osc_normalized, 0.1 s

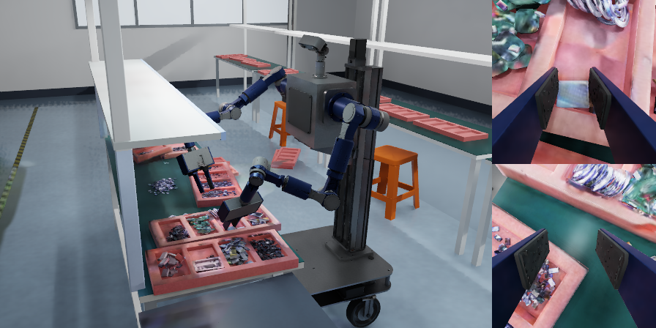R 496 -54 96, -22 45 -86, 89 46 1, 50. L 474 202 41, 14 -56 -82, -97 -26 1, 31. Camera 940 1678 857, -32 -88 -34, -94 34 0

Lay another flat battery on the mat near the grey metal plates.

[-0.029, -0.008, 0.009, 0.001, -0.009, 0.048, -0.17, 0.000, 0.001, 0.027, 0.000, 0.000, 0.000, 0.72]
